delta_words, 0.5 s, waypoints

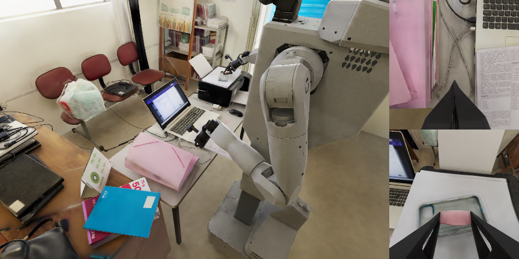R 257 703 1523, -64 71 29, 41 -1 91, 58. L 19 858 840, -40 89 22, 48 0 88, 0. Camera 939, 1 66 75, 100 -1 0

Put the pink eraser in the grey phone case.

R left 6 down 14 away 2 tipaway 0 close 41 L left 3 near 2 tipaway 0
